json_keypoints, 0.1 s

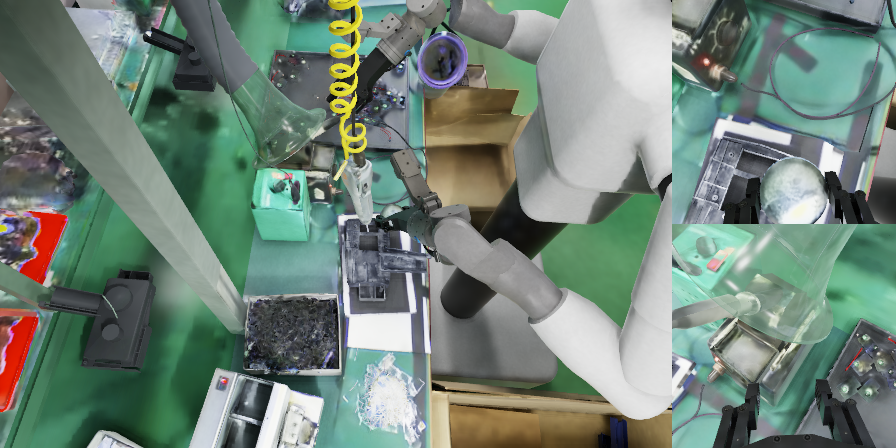R 404 -194 171, 64 46 -62, 58 -82 -1, 45. L 275 23 96, 27 -55 -79, -91 -43 -1, 52. Camera 364 460 893, 3 -46 -89, -100 -7 0
{"right": {"points": [327.4, -249.1, 244.7, 385.2, -167.5, 170.8, 422.7, -220.4, 170.3]}, "left": {"points": [243.3, 88.7, 191.3, 242.5, 7.2, 96.0, 307.8, 37.9, 96.6]}}

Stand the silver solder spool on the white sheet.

{"right": {"points": [320.6, -227.4, 234.4, 367.0, -141.1, 158.2, 410.3, -188.4, 157.9]}, "left": {"points": [236.3, 123.4, 192.2, 254.2, 51.3, 96.6, 282.5, 64.8, 96.9]}}
